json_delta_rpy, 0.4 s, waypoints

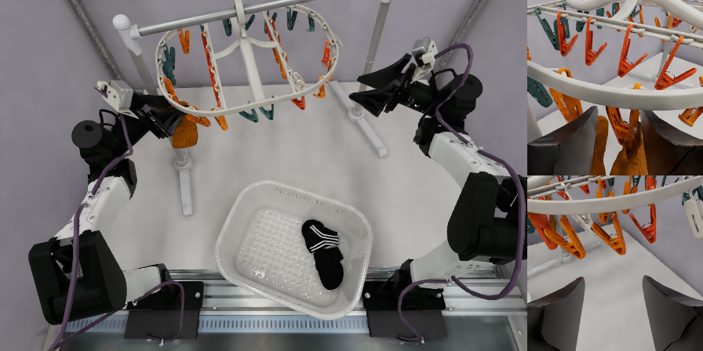R 417 -193 334, 44 89 15, 90 -44 -3, 54. L 378 240 338, 70 -68 20, -70 -71 2, 41. Camera -113 10 856, 49 4 -87, 0 -100 -4

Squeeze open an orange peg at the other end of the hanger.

{"right": {"position": {"x": 13.1, "y": -7.9, "z": 16.2}, "rotation": {"roll": 0.4, "pitch": -1.1, "yaw": -0.3}, "grip": 0.59}, "left": {"position": {"x": -0.5, "y": -0.1, "z": -0.4}, "rotation": {"roll": -0.1, "pitch": 0.1, "yaw": 0.0}, "grip": 0.47}}
